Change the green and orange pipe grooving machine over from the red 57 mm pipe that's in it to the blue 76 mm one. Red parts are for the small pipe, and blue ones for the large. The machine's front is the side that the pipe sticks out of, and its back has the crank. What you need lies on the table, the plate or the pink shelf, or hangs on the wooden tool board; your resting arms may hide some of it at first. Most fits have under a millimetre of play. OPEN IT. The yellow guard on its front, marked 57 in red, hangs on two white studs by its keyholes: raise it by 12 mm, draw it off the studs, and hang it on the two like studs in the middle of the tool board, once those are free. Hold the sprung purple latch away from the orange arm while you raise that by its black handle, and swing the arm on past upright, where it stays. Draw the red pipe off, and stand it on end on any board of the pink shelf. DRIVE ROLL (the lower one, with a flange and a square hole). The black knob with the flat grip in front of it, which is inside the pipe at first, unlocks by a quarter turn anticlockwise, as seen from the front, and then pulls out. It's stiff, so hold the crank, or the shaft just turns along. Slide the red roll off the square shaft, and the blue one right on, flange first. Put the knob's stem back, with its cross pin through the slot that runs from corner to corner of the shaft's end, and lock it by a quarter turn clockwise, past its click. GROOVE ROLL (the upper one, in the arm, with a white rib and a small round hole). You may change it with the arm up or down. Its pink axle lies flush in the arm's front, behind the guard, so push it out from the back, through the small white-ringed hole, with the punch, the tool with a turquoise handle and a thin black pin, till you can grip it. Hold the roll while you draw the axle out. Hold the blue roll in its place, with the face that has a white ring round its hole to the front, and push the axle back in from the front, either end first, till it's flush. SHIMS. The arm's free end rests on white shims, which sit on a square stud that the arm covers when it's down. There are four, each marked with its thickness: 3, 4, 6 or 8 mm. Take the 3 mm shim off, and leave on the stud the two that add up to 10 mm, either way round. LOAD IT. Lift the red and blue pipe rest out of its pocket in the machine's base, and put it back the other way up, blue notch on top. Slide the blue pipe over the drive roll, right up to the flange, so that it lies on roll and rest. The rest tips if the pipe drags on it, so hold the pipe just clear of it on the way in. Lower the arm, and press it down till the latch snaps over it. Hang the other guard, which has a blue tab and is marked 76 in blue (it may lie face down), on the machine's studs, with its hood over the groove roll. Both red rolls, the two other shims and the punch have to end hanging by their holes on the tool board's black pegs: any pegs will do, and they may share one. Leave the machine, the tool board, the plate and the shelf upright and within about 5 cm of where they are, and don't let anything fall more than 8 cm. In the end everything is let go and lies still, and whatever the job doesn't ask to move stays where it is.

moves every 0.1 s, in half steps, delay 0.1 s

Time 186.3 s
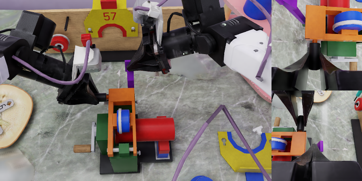C559 R493620338405532496496500600000 L477637326582558499504492400020

L500502500499500498490
R499500496
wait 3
L502486496
L501470492500500500490
L500462490
L498452488500500503490
L498436481
L496418475501498504490
L495406465504496505490
L493392457507496505490
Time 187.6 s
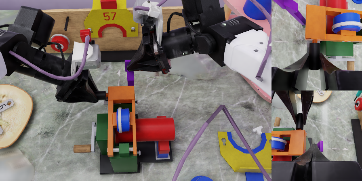C559 R493620338405532496496500600000 L477633326582558499504491400020

L493386441508496507490
L493388431507494505490
L494398423505494506490
L496408418504494505490
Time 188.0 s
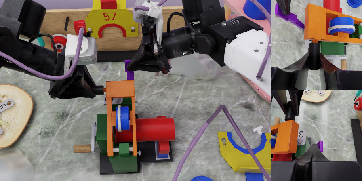C559 R493620338405532497496500600000 L477622322582558503504499400020

R497500484 L494420410499492506490
R495498471503500500500 L496432403497492505490
R499502454500498500500 L497440397495492504490
R505506449 L495452396495490504490
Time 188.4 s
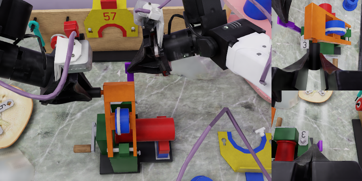C559 R493619335405532497496499600000 L477611313581558508504507400020

R526506456496496501500 L498466399497490503490
R541504465496492501500 L499478406497488503490
R535500474494492502500 L499490432494488502490
R536506481491492502500 L499500447493490503490
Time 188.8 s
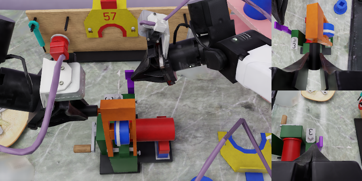C559 R496619331406533499497496600000 L478604299582556510505511401020

R528508477487492503500 L498506463494494505490
R524510476487490503500 L498508466495494504490
R521510475485492504500 L499508467497496505490
R517508473485490504500 L500508472
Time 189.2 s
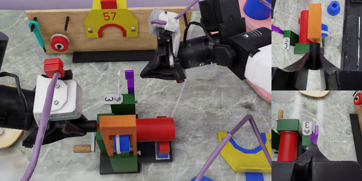C559 R501619333406534501499494600000 L478604292583556509505509401020

R513506472485490504500 L499508480499498506490
R511504473485490504500 L499508483
R511502473484492505500 L500508484
R511500476485492507500 L501506482504498505490
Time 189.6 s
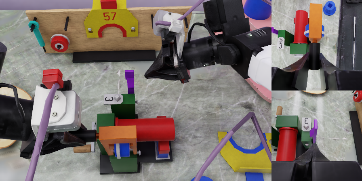C559 R503620333406535502499494600000 L478604289582556508505507400020

R508498475485492507500 L500506487505498503490
R506498472485490507500 L500504497505498503490
R500498469485490507500 L499502506507498502490
R500498469485490507500 L500502510508498504490
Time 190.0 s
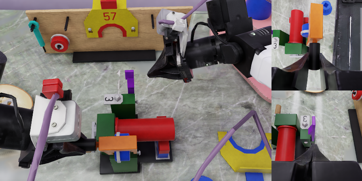C559 R505620334407536503501494600000 L478605285582556506504505400020

R499498470485490507500 L500502510508498504490
R499498470485490507500 L500502510508498504490
R499500473487490506500 L500502510508498504490
R499498480489492506500 L500502510508498504490
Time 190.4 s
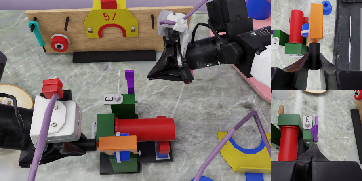C559 R505620332406535500499496600000 L478605285582556506504505400020

R497500487494494505500 L500502510508498504490
R498500494 L500502510508498504490
L500502510508498504490
L500500510508498504490
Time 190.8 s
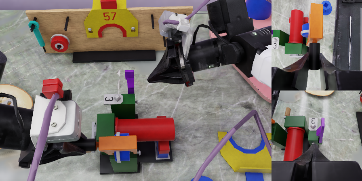C559 R505619330405532496496500600000 L478605285582556506504505400020

R500504503 L500502510508498504490
R500506503 L500502510508498504490
R501504504 L499500511508498504490
R501504504 L500502510508498504490
R501502504 L500500510508498504490
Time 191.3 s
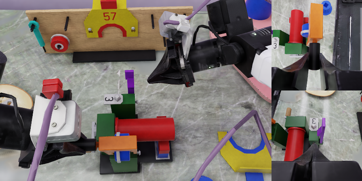C559 R505620329405532496496500600000 L478605285582556506504505400020

R501502504 L500502510508498504490
R501502504 L500502510508498504490
R500502503 L500502510508498504490
R500502503 L500502510508498504490
L500502510508498504490
R500502503 L500502510508498504490
R500502503 L500500510508498504490
L500500510508498504490
L500500510508498504490
R506514488501504482540 L500502510508498504527
R513528472502506465540 L500502510508498504527
R514538460503506449540 L499500511508498504522
R515534452503502441531 L496494511510496502500
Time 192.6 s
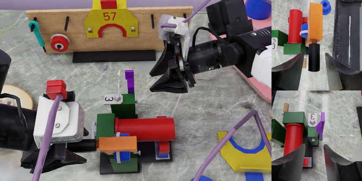C559 R506622330407536498498500600037 L479605285582557505503504400044

R517524451505500439528 L478484495507502502500
R522518457506502441517 L463474476503510500500
R530520458505504442500 L447466476502512499500
R533522458505506442500 L436456477499514496500
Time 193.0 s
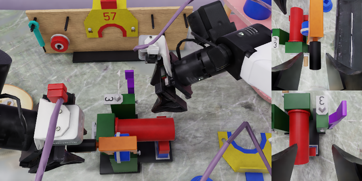C559 R506629324420560497497501600068 L478606285581559506502507400046

R533518461506504447500 L438482493495512491500
R532514464505504449500 L444514507491510489500
R529508469504504458500 L458538511486510489500
R519500472505502465500 L469556510483508488500
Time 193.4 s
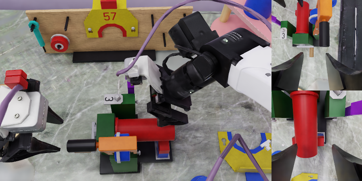C559 R510637317440580497497502600068 L467604290582557508503509400046

R509496472506500472500 L476564509477508488500
R499496473506498475500 L479568512476504486500
R498492478505498481500 L488544504482504487500
R500488487503500487500 L494546505480502485500
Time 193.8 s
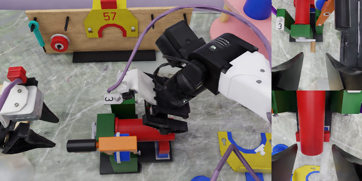C559 R511639313451587497495500600068 L462615295582557503503501400046

R503486495502504493500 L498548507482502484500
R503486497502504496500 L495562517477498485500
R500486497 L498550517482498487500
R500486497 L501548514480498485500
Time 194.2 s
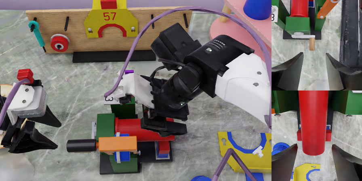C559 R511639312454589498495500600068 L460624297583555498502493400046

R500486497 L507548512481498482500
R499488496 L508558509475496482500
R499492496 L506550508477496485500
R499496496 L507536502479496486500
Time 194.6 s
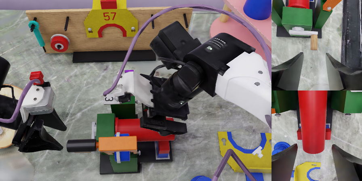C559 R511638312455589499496499600068 L460637300584553492503482402046

R499494498 L507522499483496488500
R498496501 L509520492483496488500
R498496501 L507518489481496489500
R498496501 L508512488481496489500
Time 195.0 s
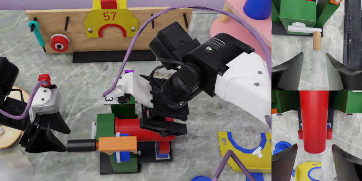C559 R511638312455589498496500600068 L460642301585552490502477403046

L508508488481496489500
L508506488481496489500
L509504485481496489500
L509504485481496489500
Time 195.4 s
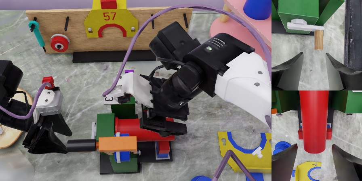C559 R511638312455589499496500600068 L460646302585552488502474403046

L509500485482496491500
L509494485484496490500
L507490487485496491500
L507488484484496490500
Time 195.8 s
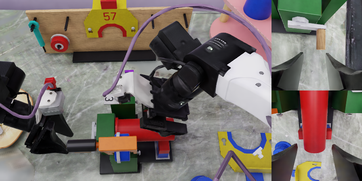C559 R511638312455589499496499600068 L460649302585552488502473404046

L507488484484496490500
L507486484485496491500
L505486483487496490500
L503488485488498494500
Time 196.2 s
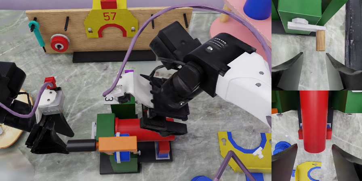C559 R511638312455589499496499600068 L461648302586550487502471404046

L501492486492498496500
L499496493
hold
hold
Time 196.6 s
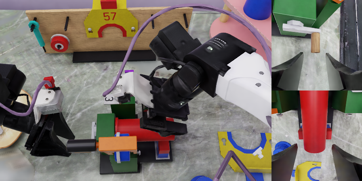C559 R511638312455589499496499600068 L462647300587547485502467406046

hold
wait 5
R488520504
R476538509501502502500
R471554508
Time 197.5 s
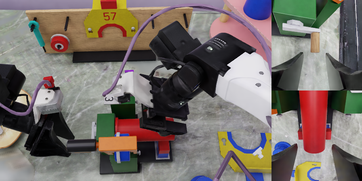C559 R510637312454589500496498600068 L462647300587547485502466406046

R474570503
R489568499495504494500
R493568498494504492500
R495562497494504492500
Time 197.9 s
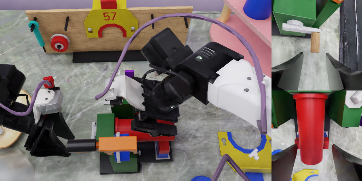C559 R505641313451587502496495600068 L462647300587547485502466406046

R495562497494504492500
R498562494492504491500
R501560492492504491500
R504558492492502491500
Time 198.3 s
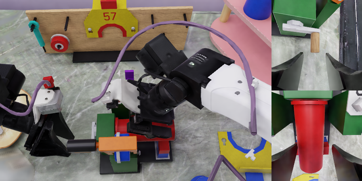C559 R503644313451587502496495600068 L462647300587547486502467406046

R504558489491502489500
R506558488491500489500
R508554488491502489500
R511550488491502489500
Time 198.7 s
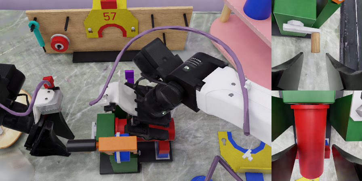C559 R502647313451587502496496600068 L462647300587547486502467406046

R514544492492502491500
R514542492492502491500
R514544492491502489500
R514542492491502489500
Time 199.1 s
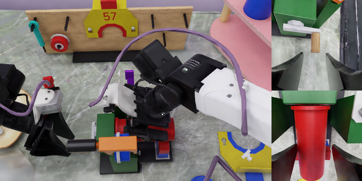C559 R502648313451587502496496600068 L462647300587547486502467406046

R512538493492502491500
R511524494495502494500
R506508498
hold
